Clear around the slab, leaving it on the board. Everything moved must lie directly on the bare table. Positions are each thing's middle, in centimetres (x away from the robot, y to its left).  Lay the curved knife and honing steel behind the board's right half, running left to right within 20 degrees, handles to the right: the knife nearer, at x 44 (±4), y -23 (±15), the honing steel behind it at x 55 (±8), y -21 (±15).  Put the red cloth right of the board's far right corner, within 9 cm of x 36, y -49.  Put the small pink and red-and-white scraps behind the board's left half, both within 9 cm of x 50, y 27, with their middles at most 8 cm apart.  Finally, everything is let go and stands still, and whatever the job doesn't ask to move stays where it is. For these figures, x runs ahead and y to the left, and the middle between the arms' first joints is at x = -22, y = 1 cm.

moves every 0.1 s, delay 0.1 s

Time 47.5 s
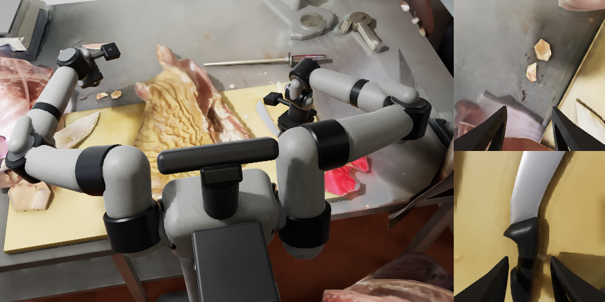C554 R550753441493600494566509574041e591664388 L402732480500591542550536422044e408679370

R499508499
R499505499499500500460
R500503499499500500460e497498502
R500503499499500500474
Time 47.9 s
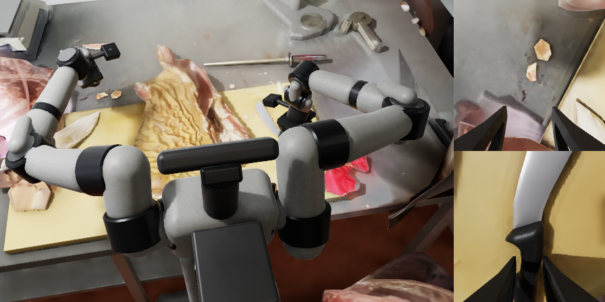C554 R550754442493600494566509574024e591665388 L402732480500591542550536422044e408679370

R501503499499500499477
R501503499499500499477
R500503498499500500477
R499503498
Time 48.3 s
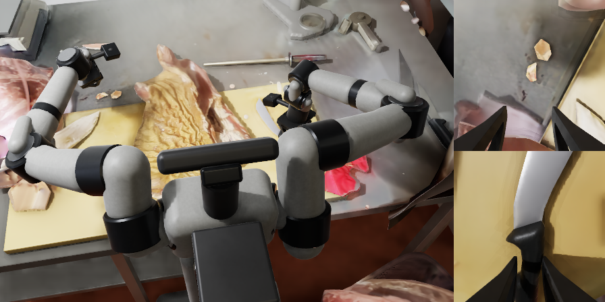C554 R550754442493600494566509574024e591664389 L402732480500591542550536422044e408679370

R500502498
R500502498
R500503498
R500502498
R501502498
R500502498
R501502498
R503489500
R506476502
R507466509501498499490
R509460520504497499490
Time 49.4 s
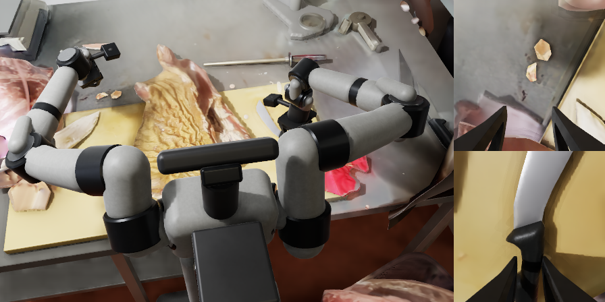C554 R551751441493599490566512574024e590662388 L402732480500591542550536422044e408679370

R505468529504492499490
R504478535505488498490
R501487539506487497490
R496492537505485498490
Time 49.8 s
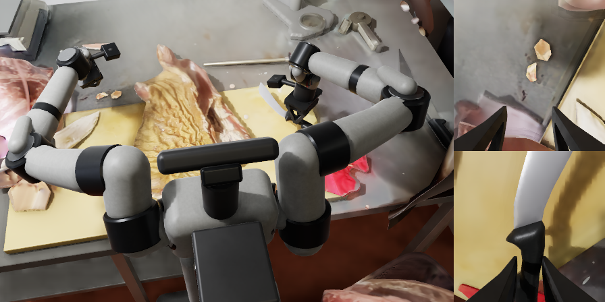C554 R554742453498600495555506583024e587657390 L402732480500591542550536422044e408679370

R497493540506485498490
R497492540507485498490
R496493539508485498490
R495494538508485498490
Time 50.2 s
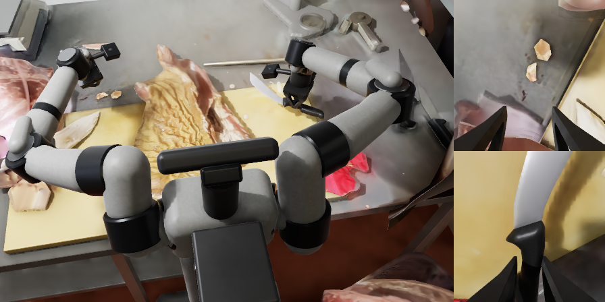C554 R554741468501600503536497593024e582658394 L402732480500591542550536422044e408679370

R494496538508486498490
R493497538508486498490
R490499537508485498490
R489499537509485499490
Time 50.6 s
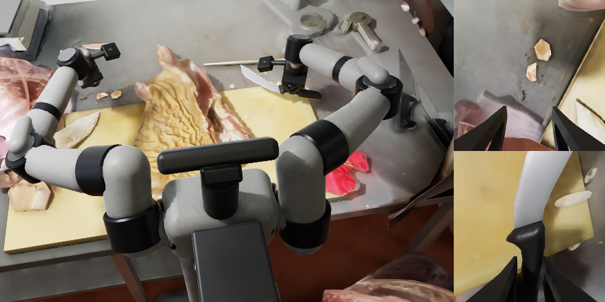C554 R552742483503599514516486598024e578661398 L402732480500591542550536422044e408679370

R488500536509485500490
R489501536510486500490
R488501536510486500490
R485501536510486501490
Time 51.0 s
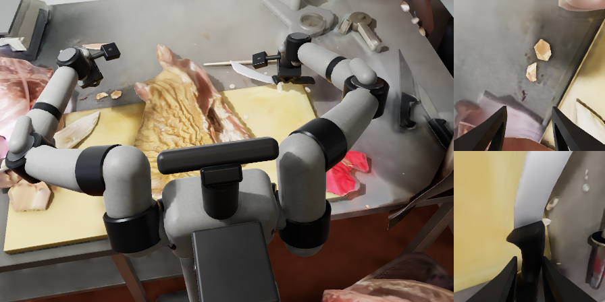C554 R548744497499597525495475597024e573666403 L402732480500591542550536422044e408679370

R485503535510486502490
R485506533510487502490
R491504519506493501490
R492510512503496501490
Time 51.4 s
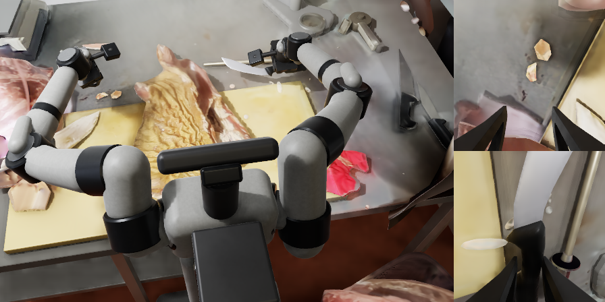C554 R543748508493594535481465592024e567673407 L402732480500591542550536422044e408679370

R494513513503496500490
R494512513504497501490
R494507507502498501490
R496505505
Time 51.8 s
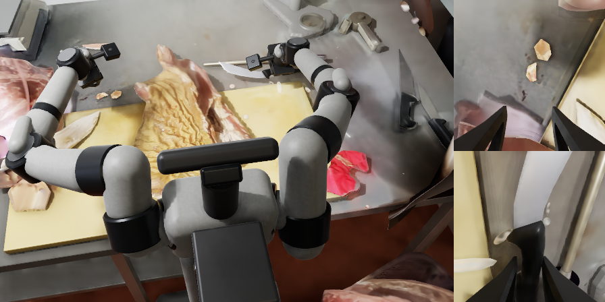C554 R542754511491593536477463590024e562677409 L402732480500591542550536422044e408679370

R498502506
R498502506
R498502505
R498502504
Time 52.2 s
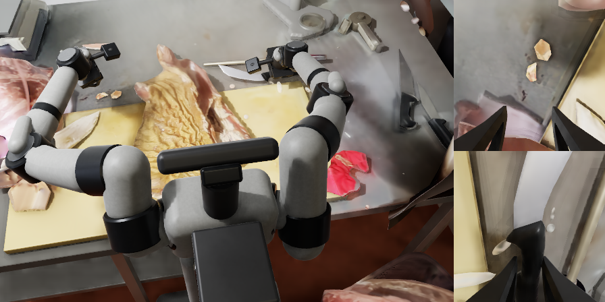C554 R542757512492593536477463590024e560679410 L402732480500591542550536422044e408679370

R498499504
R498499505
R498500505
R499500504
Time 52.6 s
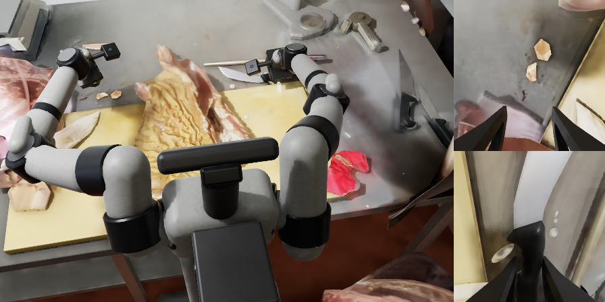C554 R541759513491592537477462590024e559681411 L402732480500591542550536422044e408679370

R499500502501499500519
R500500501501500500519
R500500501501500500517
R499497502
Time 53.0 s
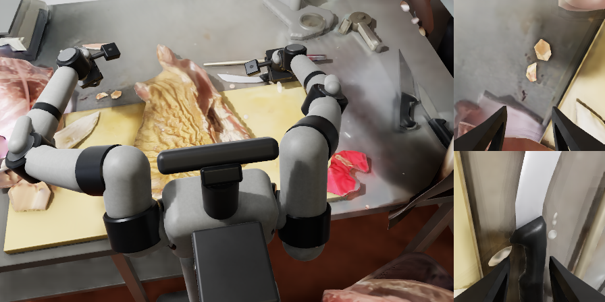C554 R541760513491592537477462589041e558681411 L402732480500591542550536422044e408679370

R499495503
R500496502
R500497502
R500498501
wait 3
R499496500500500500507
R499493500500500500507
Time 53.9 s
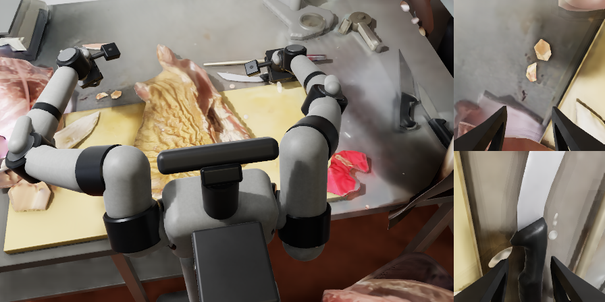C554 R541759513491592538477461589044e558681411 L402732480500591542550536422044e408679370

R500488501500500500510
R503485501500500500507
R503477499500500500528
R504471496499501500525
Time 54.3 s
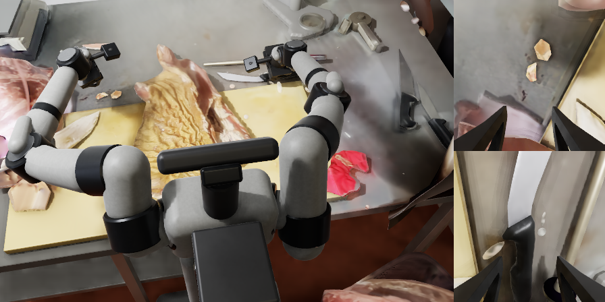C554 R540753513490592539476460589063e561678410 L402732480500591542550536422044e408679370

R507468490499499499514
R510468485499497499500
R516479476498495498500
R520488471497494497500
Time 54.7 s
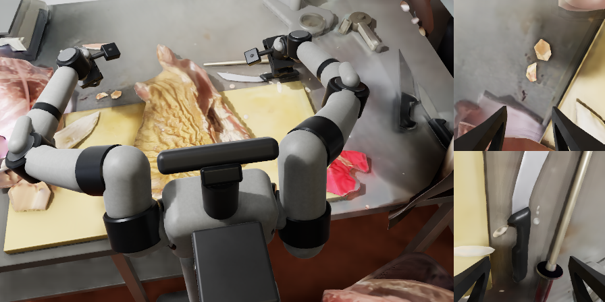C554 R540743508489592537472461588077e568671406 L402732480500591542550536422044e408679370

R520493468497493497500
R518494468497493497500
R516493468497492497500
R515492469497492498500
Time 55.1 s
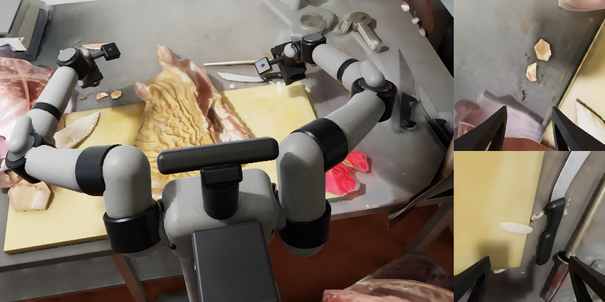C554 R548740494490594532459467585077e579663398 L402732480500591542550536422044e408679370

R516493469497492498500
R516494468497492497500
R516495468497492497500
R516494469497492497500
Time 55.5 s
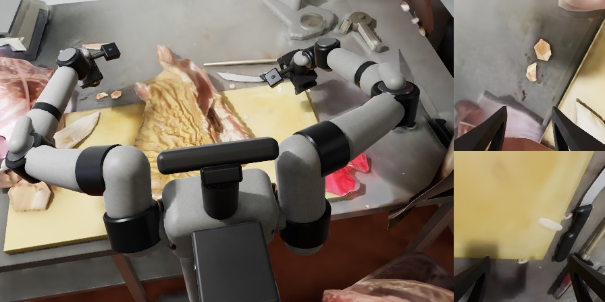C554 R553738481489596526448472581077e586657390 L402732480500591542550536422044e408679370

R517495469497492497500
R517496468497491497500e515492477
R517497468497491497500e514493477
R518499467496492497500
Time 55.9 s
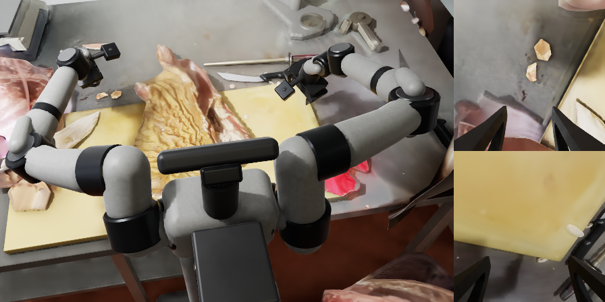C554 R558736469489597522437476574077e591652381 L402732480500591542550536422044e408679370

R519500467496492496500
R518500467497491496500
R517498469497491496500
R517499468497491497500
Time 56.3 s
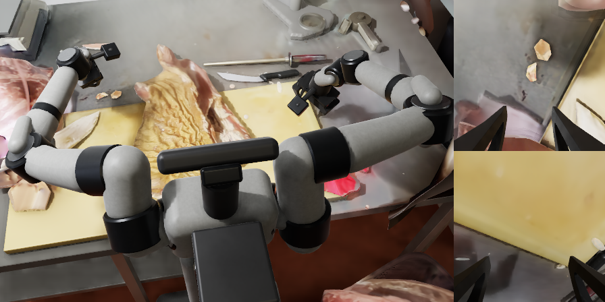C554 R564737457491598516428483567077e595649374 L402732480500591542550536422044e408679370

R517500468497491497500
R518500468497491497500
R517500469497491497500
R516500469497491497500
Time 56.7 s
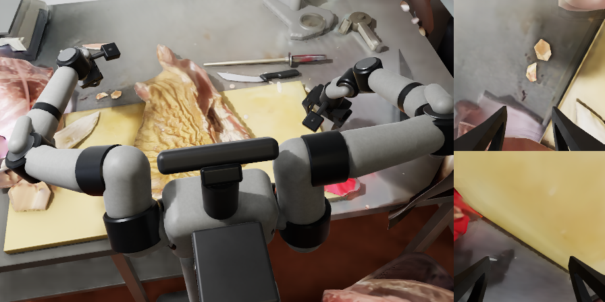C554 R571737444494599510419489557077e597647366 L402732480500591542550536422044e408679370

R516501468497491497500
R516501469497491497500
R510500482499495498500
R508500484499496499500
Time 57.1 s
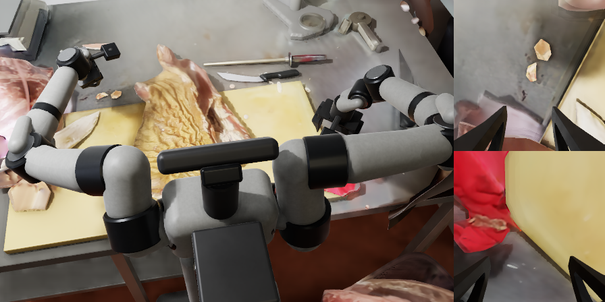C554 R577738431497600505412495547077e598644358 L402732480500591542550536422044e408679370

R508500482498494498500
R510501480498494498500
R507500488499497499500
R505500490499497499500
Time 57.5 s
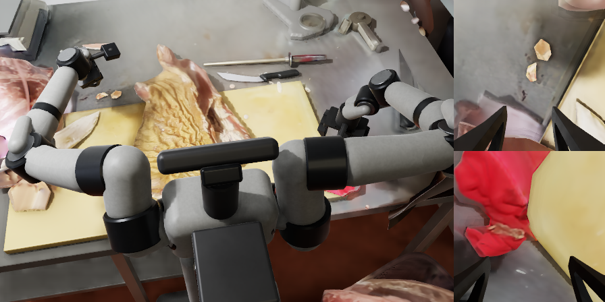C554 R580738425499600503409498541077e599644355 L402732480500591542550536422044e408679370

R504500490499497499500
R504501489499497499500
R505500491
R504500492499498499500
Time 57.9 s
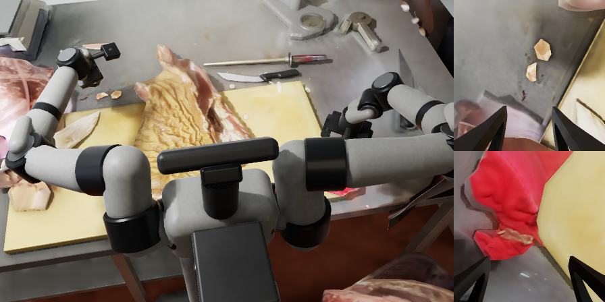C554 R582738422500600502407499538077e599643353 L402732480500591542550536422044e408679370

R504500492499497499500
R503501492499497499500
R503501493
R501500496
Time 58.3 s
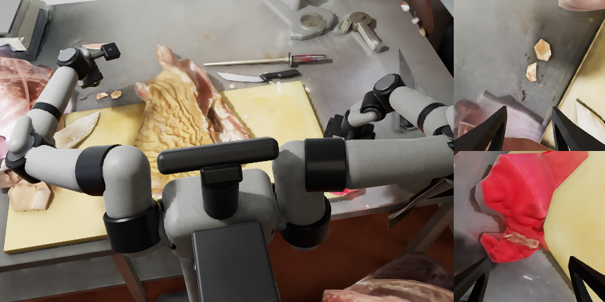C554 R583738420501600501406501535077e599643351 L402732480500591542550536422044e408679370

R500500498
R500500498
hold
hold
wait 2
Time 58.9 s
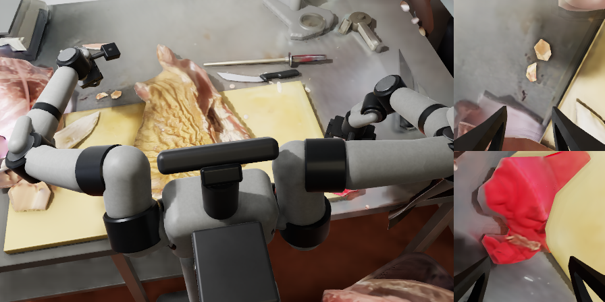C554 R583738419501600501406501535077e599643351 L402732480500591542550536422044e408679370

hold
R501512498500502500500
R502523497500505500500
R501519497499504500500
R500517498
R500518501500502500500
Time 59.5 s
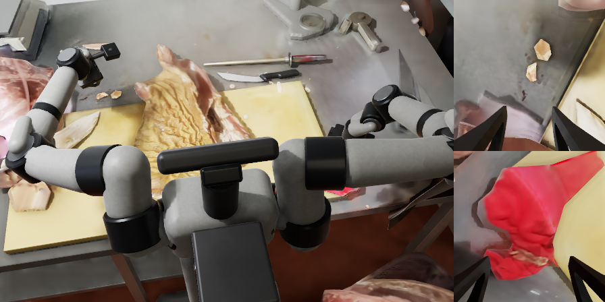C554 R584745417501600500408501538077e599644352 L402732480500591542550536422044e408679370

R500518500
R501515498
R501512501
R501511502
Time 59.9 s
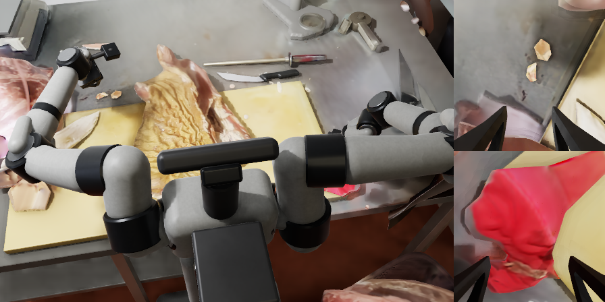C554 R583750417500600500408500539077e599645354 L402732480500591542550536422044e408679370

R503510501
R503510501
R503506502
R502507501
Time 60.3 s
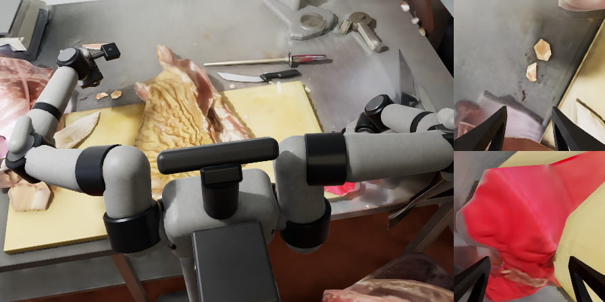C554 R582753417500600500408500539077e599646356 L402732480500591542550536422044e408679370

R503508501
R503508501
R503505501500502500460
R503503502500502500460
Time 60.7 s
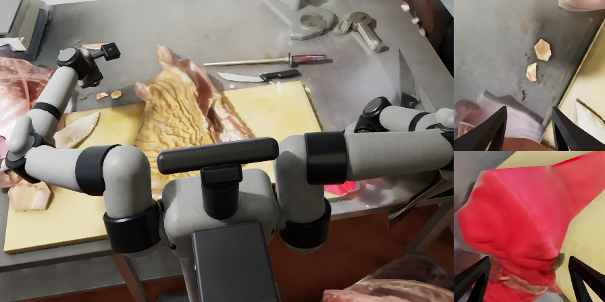C554 R583755417500600500408500539063e599647357 L402732480500591542550536422044e408679370

R503502501500501500460
R502502501500501500460
R502502501500501499471
R502502501500501499471
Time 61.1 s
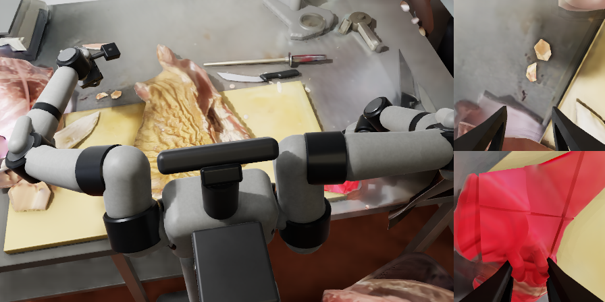C554 R583755417500600500408500539030e599647357 L402732480500591542550536422044e408679370

R501502500500501500471
hold
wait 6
R502487502
R503475503
